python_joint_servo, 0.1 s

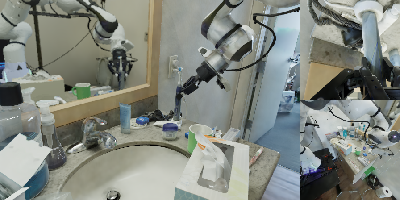R joints -12 39 -16 -92 68 130 -109, 731 -212 134, 52 42 -75, -62 79 1, 28. Camera 242 426 386, 68 -65 -33, -68 -73 4
arm.servo_j([-0.209, 0.688, -0.273, -1.603, 1.185, 2.269, -1.899])
arm.gripper.move(0.028)

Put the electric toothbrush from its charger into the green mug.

arm.servo_j([-0.205, 0.686, -0.279, -1.605, 1.179, 2.265, -1.900])
arm.gripper.move(0.000)
